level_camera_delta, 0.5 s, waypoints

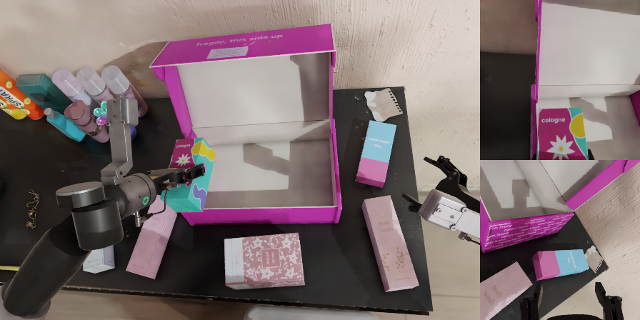R 212 682 248, -44 53 72, 51 -52 69, 70. L -237 644 289, 22 80 56, 98 -19 -10, 62. Camera 838, -17 89 42, 98 19 0

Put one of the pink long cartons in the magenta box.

R456541462498429444500 L533515526506500517494
